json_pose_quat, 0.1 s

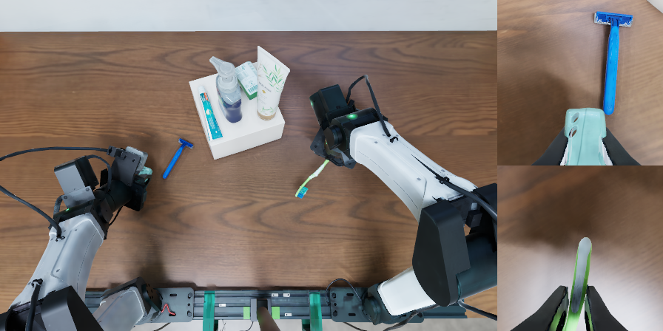R 349 -181 67, 24 -20 -95, -50 -86 5, 10. L 286 279 58, 60 -28 -75, -37 -93 4, 19. Camera 65 33 788, 32 0 -95, 0 -100 0
{"right": {"position": [0.349, -0.181, 0.067], "rotation": [0.066, 0.955, -0.254, 0.141], "gripper": 0.010}, "left": {"position": [0.286, 0.279, 0.058], "rotation": [0.086, 0.920, -0.170, 0.343], "gripper": 0.019}}

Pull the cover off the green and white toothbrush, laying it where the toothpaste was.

{"right": {"position": [0.353, -0.196, 0.070], "rotation": [0.036, 0.960, -0.240, 0.143], "gripper": 0.000}, "left": {"position": [0.310, 0.300, 0.063], "rotation": [0.090, 0.902, -0.210, 0.366], "gripper": 0.007}}
